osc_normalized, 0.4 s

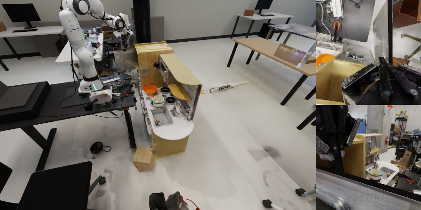R 338 345 427, -15 1 -99, -28 96 5, 0. Camera 339 -1246 999, 17 72 -67, 97 -23 0

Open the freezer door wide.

[-0.009, 0.076, 0.000, -0.014, 0.026, -0.035, 0.98]
